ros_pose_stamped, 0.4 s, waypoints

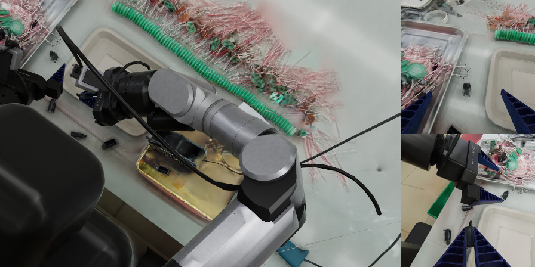R 230 159 126, -36 73 -58, 92 38 -9, 12. L 246 309 74, 81 23 -55, 27 -96 0, 103. Camera 156 -201 1197, 14 10 -98, 58 -81 0
right_pose: {position: {x: 0.2296, y: 0.1589, z: 0.1264}, orientation: {x: -0.512, y: -0.726, z: -0.219, w: 0.403}}
right_gripper: {position: 0.0120}
left_pose: {position: {x: 0.2458, y: 0.3089, z: 0.0743}, orientation: {x: -0.871, y: -0.121, z: -0.472, w: 0.066}}
left_gripper: {position: 0.1034}

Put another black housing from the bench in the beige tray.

right_pose: {position: {x: 0.2943, y: 0.1747, z: 0.0917}, orientation: {x: -0.524, y: -0.761, z: -0.216, w: 0.316}}
right_gripper: {position: 0.0073}
left_pose: {position: {x: 0.2457, y: 0.3090, z: 0.0742}, orientation: {x: -0.871, y: -0.121, z: -0.471, w: 0.065}}
